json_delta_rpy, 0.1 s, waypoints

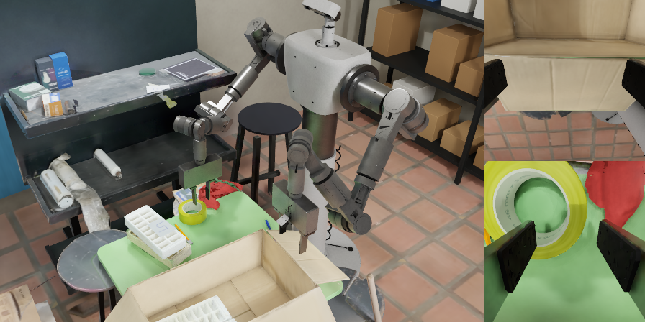R 501 -99 82, 2 0 -100, -100 -1 -2, 50. L 472 419 251, -1 0 -100, -3 -100 0, 94. Camera 1255 1299 1341, -46 -68 -56, -83 56 0

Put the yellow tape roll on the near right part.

{"right": {"position": {"x": -9.3, "y": -5.0, "z": -0.1}, "rotation": {"roll": 0.0, "pitch": 1.4, "yaw": 0.0}, "grip": 0.55}, "left": {"position": {"x": -0.4, "y": 0.0, "z": -0.7}, "rotation": {"roll": 0.0, "pitch": -0.1, "yaw": 0.0}}}
